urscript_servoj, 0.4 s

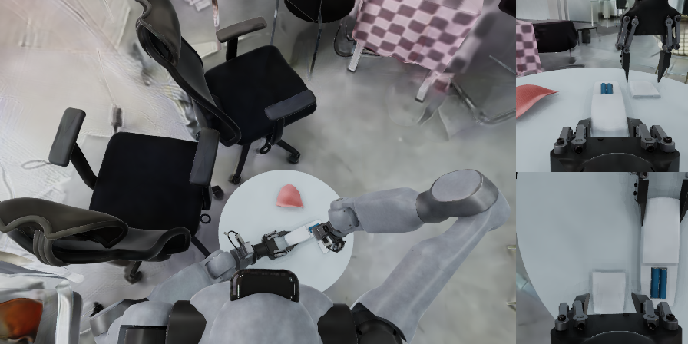R joints -132 -50 54 114 28 -24 -30, 323 -246 28, 0 -1 -100, 89 45 0, 59. L joints 58 -58 25 -95 -16 0 9, 339 -120 10, 40 -85 -34, -90 -43 0, 49. Camera -4 9 1279, 43 0 -90, 1 -100 0
servoj([-2.2987, -0.8793, 0.9366, 1.9869, 0.4918, -0.4137, -0.5308]) # right
rq_move(87) # right
servoj([1.0152, -1.0070, 0.4437, -1.6595, -0.2844, 0.0038, 0.1636]) # left
rq_move(115) # left

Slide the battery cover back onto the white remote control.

servoj([-2.3164, -0.8829, 0.9425, 1.9824, 0.5062, -0.4213, -0.5211]) # right
rq_move(84) # right
servoj([1.0158, -1.0056, 0.4453, -1.6601, -0.2839, 0.0158, 0.1622]) # left
rq_move(158) # left
